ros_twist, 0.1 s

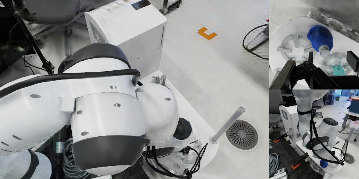R 510 -136 149, 12 9 -99, -52 85 1, 66. Camera 225 -308 1113, 27 45 -86, 86 -51 0

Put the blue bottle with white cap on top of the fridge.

twist: {linear: {x: -0.001, y: 0.000, z: -0.016}, angular: {x: 0.00, y: 0.00, z: 0.00}}
gripper: {position: 0.066}
